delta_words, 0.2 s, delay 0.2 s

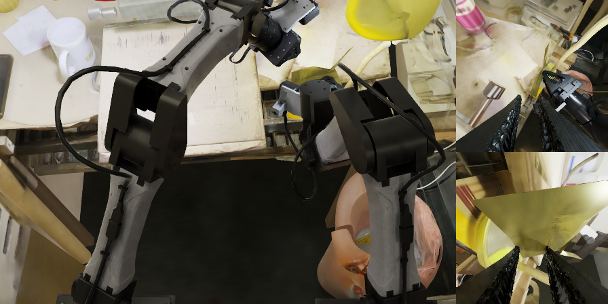R 199 858 604, 27 39 88, 8 -92 39, 42. L 108 735 614, 54 78 32, 58 -6 -81, 29. Camera 854, -2 89 46, 100 2 0

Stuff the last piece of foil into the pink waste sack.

R left 7 up 7 away 4 tipaway 2 ccw 1 tipleft 1 open 1 L right 19 down 39 away 9 cw 7 tipleft 4 close 1
